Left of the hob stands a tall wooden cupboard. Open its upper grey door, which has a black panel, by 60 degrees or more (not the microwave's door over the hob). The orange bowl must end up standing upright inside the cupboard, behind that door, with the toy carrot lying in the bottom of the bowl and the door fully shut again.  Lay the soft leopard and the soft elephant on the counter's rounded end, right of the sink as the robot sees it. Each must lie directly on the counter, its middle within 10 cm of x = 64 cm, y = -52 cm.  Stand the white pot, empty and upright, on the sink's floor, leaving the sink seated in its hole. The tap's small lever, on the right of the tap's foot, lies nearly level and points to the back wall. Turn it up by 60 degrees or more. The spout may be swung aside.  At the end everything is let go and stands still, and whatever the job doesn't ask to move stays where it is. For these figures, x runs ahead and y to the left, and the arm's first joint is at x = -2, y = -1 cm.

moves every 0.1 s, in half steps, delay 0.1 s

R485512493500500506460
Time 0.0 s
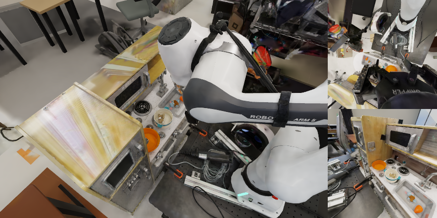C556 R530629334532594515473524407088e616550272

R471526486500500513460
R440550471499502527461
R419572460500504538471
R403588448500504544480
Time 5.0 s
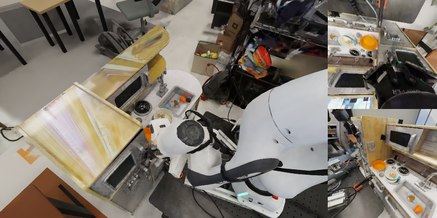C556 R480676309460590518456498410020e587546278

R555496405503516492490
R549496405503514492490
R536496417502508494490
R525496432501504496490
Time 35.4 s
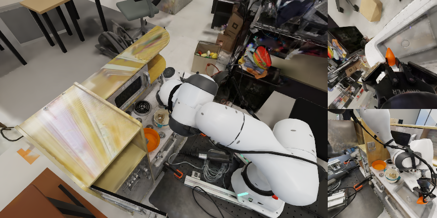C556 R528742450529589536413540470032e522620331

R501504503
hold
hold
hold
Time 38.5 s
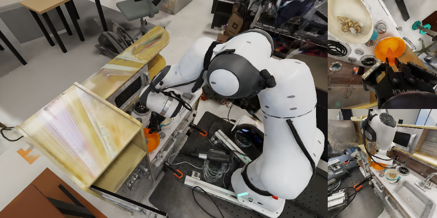C556 R476726360459588477525487404029e545574331

R465610484506494500490
R471592492507498498490
R475572498507500498490
R484544503507500498523
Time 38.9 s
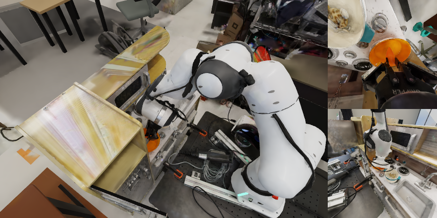C556 R471740356459588476529487405029e540585337

R491522508507500498523
R497508508507500498523
R502500507507500498515
R505500504505500497507
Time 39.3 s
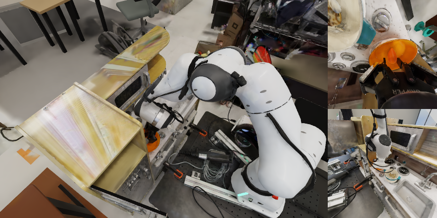C556 R469744356459588476529488405049e538589339

R508502503506500496500
R506502500
R507502498
R506502496
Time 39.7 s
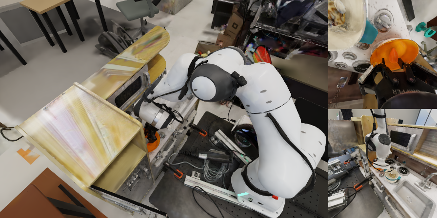C556 R469744357459589478529490405053e538589339

R508500496
R508500496
R505498497
R516474503
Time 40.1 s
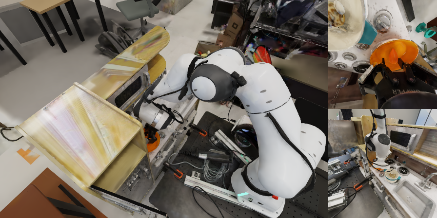C556 R470745357460589478529490405053e538589339

R524450510
R541416522498504499500
R553388531499508497500
R561390538494522494476
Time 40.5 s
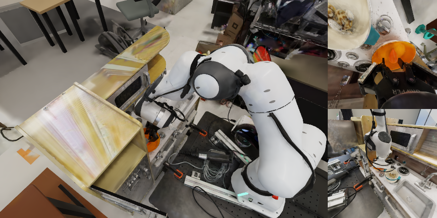C556 R472741360461590480529491405053e540586338

R564402536491534490476
R569428540487552483479
R573450548485564476488
R571466551486572474500
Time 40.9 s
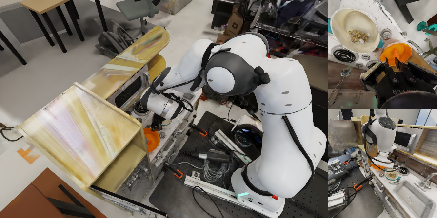C556 R482729369463592487509489401030e546576334

R568472555486576472500
R565476558486578472500
R566476562487580470500
R564480562486580472500
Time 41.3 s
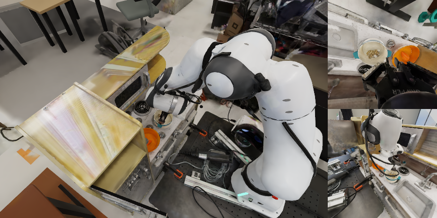C556 R493727380474596494470486406028e545573329

R564482562486582472500
R560486560488580473500
R557492563488576473500
R544498557489566475500
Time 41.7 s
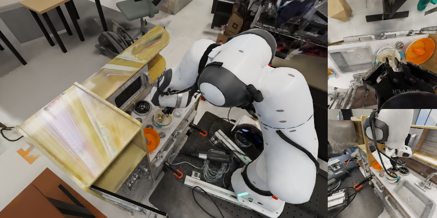C556 R506724392489599498429490430028e541573325

R535504554491558478500
R519506542493544483500
R510504533494532487500e478526503
R499502521494520492500e486518504
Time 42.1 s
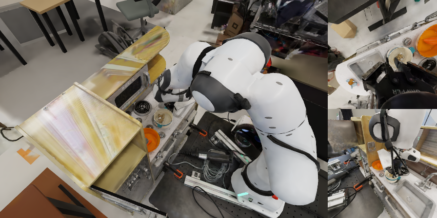C556 R512725398496600497415495448028e538575323

R494500513495512496500
R491496508494508498500
R490496505494506498500
R490494505494504498500
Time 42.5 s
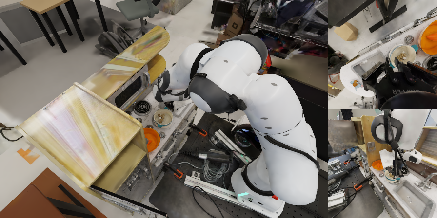C556 R513726399498600497412497453028e537577324

R490494505496504499500
R492496504
R495498503
hold
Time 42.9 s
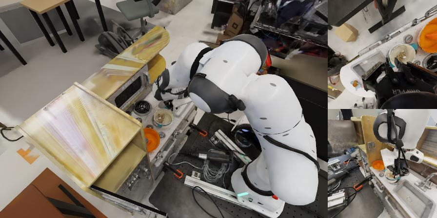C556 R512725400498600496411497454028e537577324

hold
hold
hold
hold
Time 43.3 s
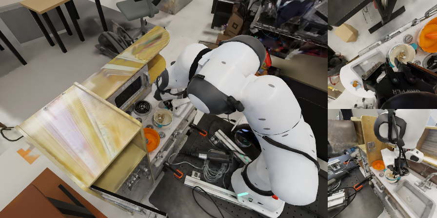C556 R511725400499600496411497454028e536578324

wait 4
R492520504499498504500
R487540508500496506500
R479564512501496509500
R477580518502496511500
R481584519505496510500
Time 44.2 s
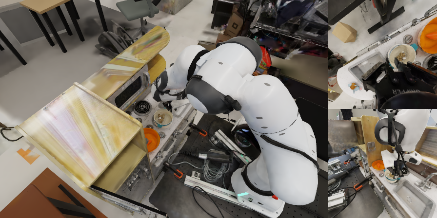C556 R510729399498600494411495454028e535580326

R485580518504496508500
R488568517504496506500
R488556517504498506500
R489536515506498506472
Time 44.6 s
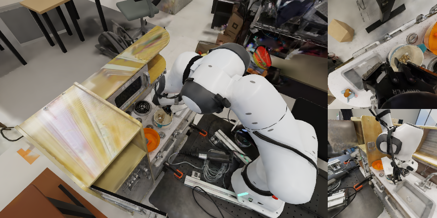C556 R509740400497600494412494453028e533587331

R489522513506498506472
R492510512506498506476
R492506512504498506485
R494504511504498506494
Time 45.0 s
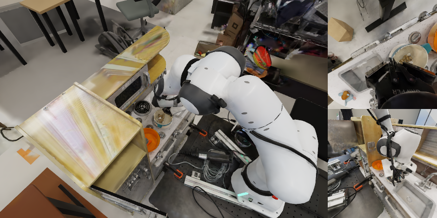C556 R508743400496600494412494453005e532590332

R497506508504498506500
R497504508
R498504506
hold
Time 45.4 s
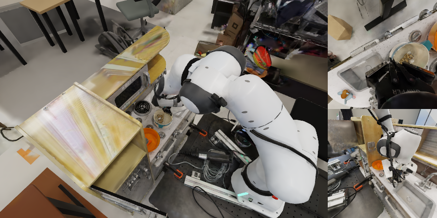C556 R508743401494600496412493452004e533590333

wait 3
R501480503
R503458503
R507448511499500497497
R514442515
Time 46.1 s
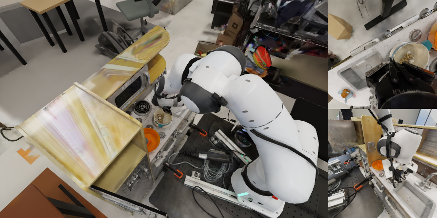C556 R508742403494600497412493452004e533590333

R513452506495500496497
R511464493492502497497
R508474484492502497497
R504480480493502496497
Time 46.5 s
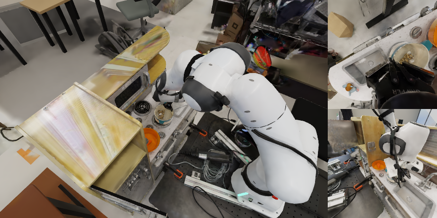C556 R509738406494600498413493452004e534588332

R504482480493502496497
R504482480493502496497
R503482484
R504486489
